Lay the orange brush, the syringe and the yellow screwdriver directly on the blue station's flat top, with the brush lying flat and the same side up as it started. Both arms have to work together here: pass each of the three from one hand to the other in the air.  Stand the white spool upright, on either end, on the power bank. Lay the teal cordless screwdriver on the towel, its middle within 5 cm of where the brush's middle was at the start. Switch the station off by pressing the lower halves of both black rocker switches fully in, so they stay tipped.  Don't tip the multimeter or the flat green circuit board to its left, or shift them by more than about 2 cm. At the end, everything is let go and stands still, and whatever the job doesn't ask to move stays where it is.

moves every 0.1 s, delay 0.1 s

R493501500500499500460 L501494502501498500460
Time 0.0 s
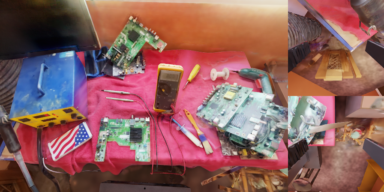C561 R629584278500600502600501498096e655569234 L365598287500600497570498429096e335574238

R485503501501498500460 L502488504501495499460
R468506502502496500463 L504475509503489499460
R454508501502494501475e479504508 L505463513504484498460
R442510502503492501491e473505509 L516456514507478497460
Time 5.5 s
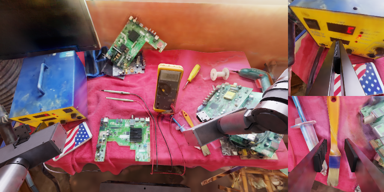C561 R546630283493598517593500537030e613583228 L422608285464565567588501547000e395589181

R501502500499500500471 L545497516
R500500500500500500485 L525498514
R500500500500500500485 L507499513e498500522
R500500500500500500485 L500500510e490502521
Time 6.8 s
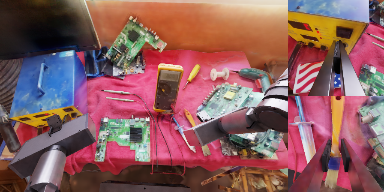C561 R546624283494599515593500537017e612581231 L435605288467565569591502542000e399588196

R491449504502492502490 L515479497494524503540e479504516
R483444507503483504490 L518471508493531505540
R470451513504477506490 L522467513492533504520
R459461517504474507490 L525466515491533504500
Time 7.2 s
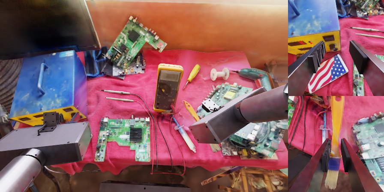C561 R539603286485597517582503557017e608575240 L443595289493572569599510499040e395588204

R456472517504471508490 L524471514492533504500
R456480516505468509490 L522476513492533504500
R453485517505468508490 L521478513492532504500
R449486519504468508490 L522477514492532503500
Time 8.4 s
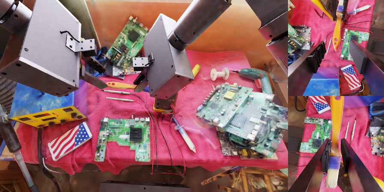C561 R492585305450587495490500599017e585550258 L473569303538592506513501401040e407558258

Re493503494 L503497502499504501500
L501498501e497496505
Le496498503
hold
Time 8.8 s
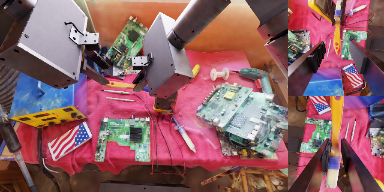C561 R492585305450587495490500599017e583550257 L474568304537593504510500401040e407555261

hold
hold
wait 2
L502505500499501500500
L504510501499502499500
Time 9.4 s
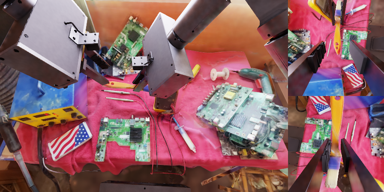C561 R492585305450587495490500599017e583550257 L475568304537593503510500400040e407555261

L506518501499503499500
L509525501498503499500
L508523501
L506519500
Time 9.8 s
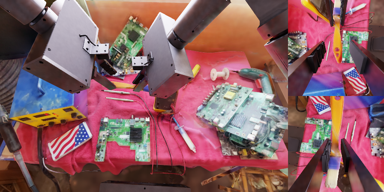C561 R492585305450587495490500599017e583550257 L478577304539592500506498400040e406557259

L505514500
L504511500
L502506500499501500460
L501502500499501500460
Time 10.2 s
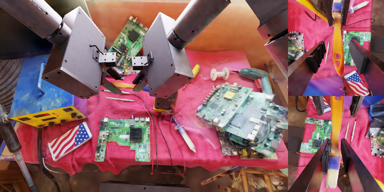C561 R492585305450587495490500599017e583550257 L480582304539592499505497400019e406559258

L501500500500500500482
L500500500500500500483e495500502
L500500500500500499483e495500502
hold
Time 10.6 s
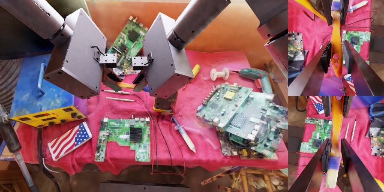C561 R492585305450587495490500599017e583550257 L480582304539592499505497400018e405559258

hold
hold
hold
R500500500500500500516
R500500500500500500516
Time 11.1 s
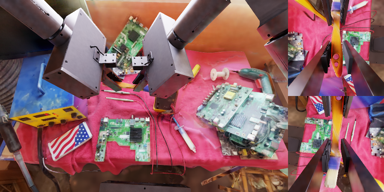C561 R492585305450587495490500599025e583550257 L480582304539592499505497400018e405559258

R500500500500500500507
hold
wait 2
R503494501
R507487501
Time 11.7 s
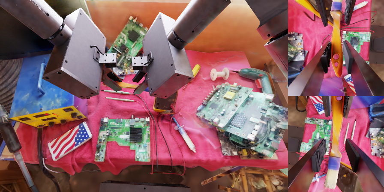C561 R492584305450587494489500599033e584551257 L480582304539592499505497400018e405559258

R520488496500508499508 L496500501501496500490
R531492490500515498508 L493500502502493500490
R539516479499524497500e522544471 L485502503503486499490
R543535470498532496500e524555456 L477503504504480498490
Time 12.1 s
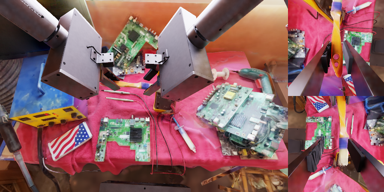C561 R504583300453588505512501599041e591559251 L476582305540591507518500402018e402563255

R545542464497534495500 L470504505505474497490
R546543465497534495500 L466504506506469497490
R545542465497534495500 L464504505506468497490
R544542464497534495500 L464504505506469497490
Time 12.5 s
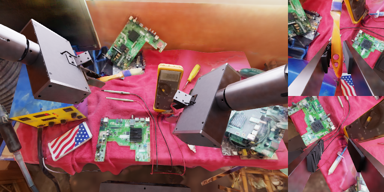C561 R523600284467592523561502579041e600578231 L462583309535588532559506420018e397573245

R540538467498530496500 L464504505507469497490
R536533470498526496500 L464504505507468497490
R524523479498518497500 L464504504506468496490
R514514488499511499500 L464504505506468496490
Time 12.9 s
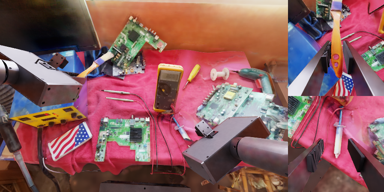C561 R537614272483594530587500550041e605588215 L446584313518582555591508459018e394580234

R507506495500505500500 L464504505506469497490
R502502498 L464504504506469497490
L469503504505473498490
L475503503504477498490
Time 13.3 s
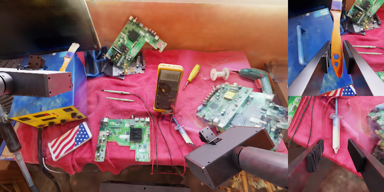C561 R538615271484594530589500546041e606589211 L431585316494576565600505504018e395583226

L483502502503484498490
L490502501502491499490
L495501501501496500490
hold
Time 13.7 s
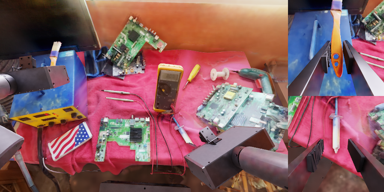C561 R538615271484594530589500546041e606589211 L426586316485574565598502520018e396584225

hold
hold
R500506500 L501507499
R500512501 L501514499499499499490
R501522500 L500519498
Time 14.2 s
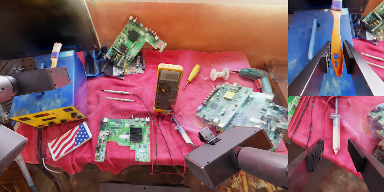C561 R538618271484594531589500546041e607590210 L426588316485574565598502521018e395584223

R501530500 L500521499
R501525499 L500517499
R501517499 L500511499
R501512500 L500505500500500500514
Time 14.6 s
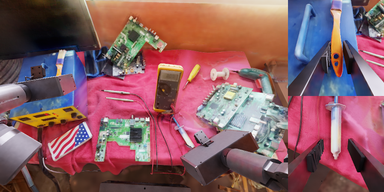C561 R538628271484594531589500546041e610591206 L426595316485575565598502521018e394586220

R501510500 L500502500500500500514
R500505499500501499460 L500501500500500500507
R500502499500501499460
R499500500500500500484
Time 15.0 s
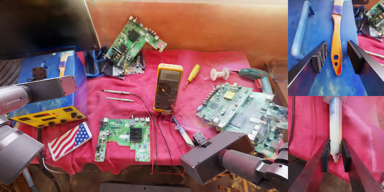C561 R539630271485594531589499546017e610591206 L426596316485575565598502521033e393586220

R500500500500500500484
R500500500500500500484
hold
R500498500497496499490 L500492499
R500495499495493497490 L500485498
R501494500495493497490 L505469495
R500495500496494498490 L509455493
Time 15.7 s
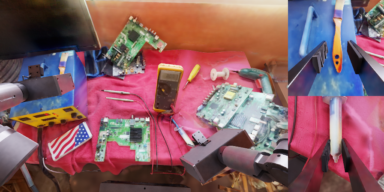C561 R539629270486596523585500553018e609590209 L426589314484575564598502522033e395585222

R504498496498497499490 L520465495499516501508
R508499492 L529480496497532502508
R513500487 L531488495497536502500
R516500484 L533491496497536501500
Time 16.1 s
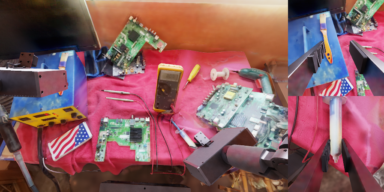C561 R542628267486597521583500555018e611590210 L438578311508577563598504483040e397581229

R512487488 L534492495496536502500
R507474493 L534491495497536502500
R485467510501490503490 L534490496497536501500
R466466523502481505490 L534490496497535502500
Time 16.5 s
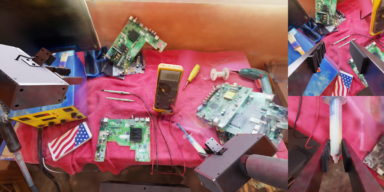C561 R542619265483596520580501561017e611589213 L454575308537581545573504432040e394578238

R459468530503478505490 L534490496497535502500
R455470533503476506490 L534491496496536501500
R454470534503476506490 L530491497497532501500
R455470533503477506490 L526492497498527501500
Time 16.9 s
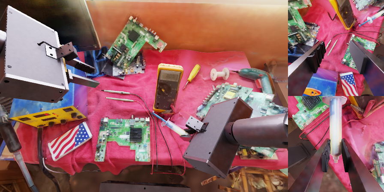C561 R524606279468594516553504585017e602580229 L468572305552584517529501404040e396569251

R455470532503476506490 L518494498498519501500
R454470533503476506490 L511496499499511501500
R455470533502477505490 L505498500500505500500
R455470532502477505490
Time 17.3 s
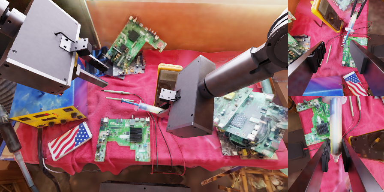C561 R505594293457590505519503598017e592567245 L474571304553585505510500400040e398563257

R460474528502479505490
R467478523502483504490
R478484515502489503490
R486490509501493502490
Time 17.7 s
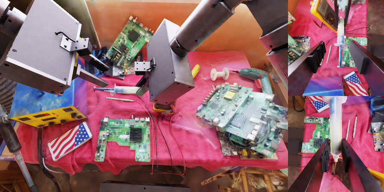C561 R492585304451587496493500600017e583552255 L474570304553585505510500400040e398563257

R493496505500496501490
R498498501e494499497
Re496502496
hold
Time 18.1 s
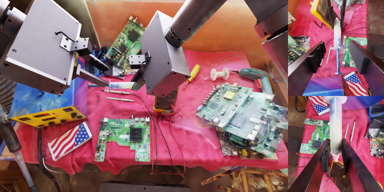C561 R490584305450587495490500599017e580549256 L474570304553585505510500400040e398563257

hold
hold
hold
hold
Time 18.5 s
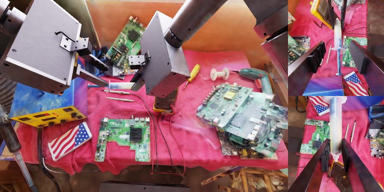C561 R490584305450587495490500599018e580549256 L474570304553585505510500400040e398564256

L502504500
L505508500
L510516500500499501500
L514522500
L512520499
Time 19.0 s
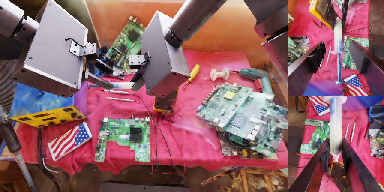C561 R490584305450587495490500599018e580549256 L478576304553585506511500401040e399565255

L510517500
L508513501
L505510500
L503506500500499500460
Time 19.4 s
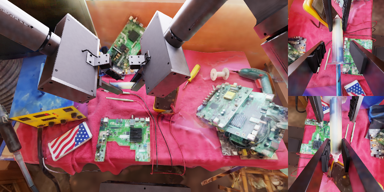C561 R490584305450587495490500599018e580549256 L481582304552585506511500401040e399567252

L501502499500499500460
L500500499500500500484
L500500500500500500484
L500501500500500500484
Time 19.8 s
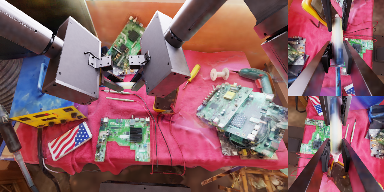C561 R490584305450587495490500599018e580549256 L481583304552585506511500401017e400567252

hold
R500500500500501500520
R500500500500501500520
R500500500500500500510
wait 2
